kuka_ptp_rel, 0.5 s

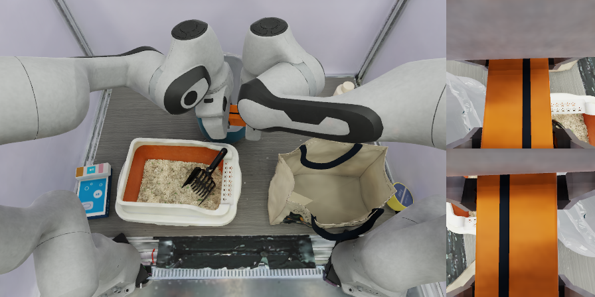R joints -26 -17 11 -137 5 122 2, 328 -54 342, 0 3 -100, 99 -13 0, 45. L joints -13 -16 19 -138 -4 133 100, 335 16 349, 2 -24 -97, -99 12 -5, 48. Camera -123 15 956, 50 2 -86, -1 -100 -3

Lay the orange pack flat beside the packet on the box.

R: PTP_REL {A1 0.10, A2 0.04, A3 -0.06, A4 0.02, A5 -0.01, A6 0.06, A7 0.09}
R: GRIP(41.8)
L: PTP_REL {A1 0.17, A2 0.07, A3 -0.09, A4 -0.01, A5 -0.25, A6 0.13, A7 0.25}
L: GRIP(38.7)
